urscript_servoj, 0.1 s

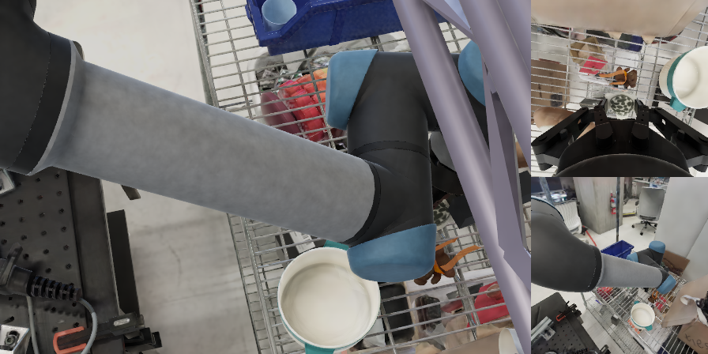R joints -192 -40 75 -123 -96 65, 750 -52 67, -3 -9 -99, -98 -21 5, 49. Camera 483 -336 912, 7 40 -91, 98 -18 0
servoj([-3.3563, -0.7067, 1.3062, -2.1547, -1.6681, 1.1412])
rq_move(108)

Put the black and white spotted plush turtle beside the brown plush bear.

servoj([-3.3540, -0.7019, 1.3063, -2.1610, -1.6704, 1.1573])
rq_move(228)
